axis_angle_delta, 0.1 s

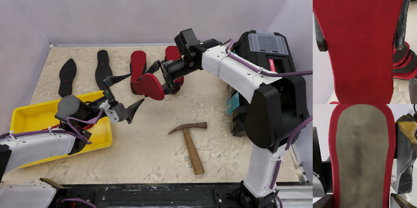R 320 27 236, -25 90 -35, -62 -42 -66, 52. L 326 60 215, 46 -88 12, -61 -42 -67, 89. Camera 0 -7 694, 49 -1 -87, -1 -100 0

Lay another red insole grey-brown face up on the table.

right position: 0.1 0.0 0.6; rotation: 0.19 -0.95 -0.23 2.0; gripper: 1.1
left position: 0.0 0.0 0.0; gripper: 9.0
